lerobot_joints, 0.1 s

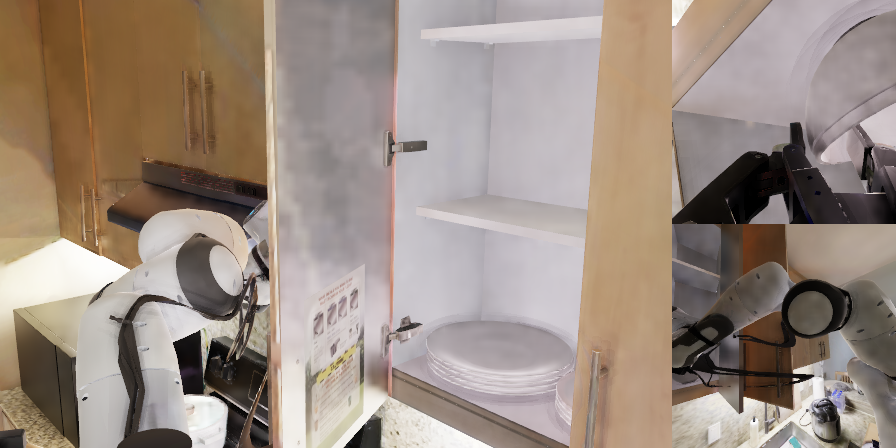R joints 73 40 -46 -78 -17 131 100, 696 414 63, 67 -29 -68, 63 70 32, 36. Camera -229 -546 545, 63 75 -21, 76 -65 0
{"j1.pos": 72.8, "j2.pos": 40.2, "j3.pos": -46.5, "j4.pos": -77.8, "j5.pos": -17.1, "j6.pos": 130.8, "j7.pos": 99.5, "grip.pos": 41}

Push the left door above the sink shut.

{"j1.pos": 76.5, "j2.pos": 35.4, "j3.pos": -47.9, "j4.pos": -79.7, "j5.pos": -19.1, "j6.pos": 127.6, "j7.pos": 99.5, "grip.pos": 41}
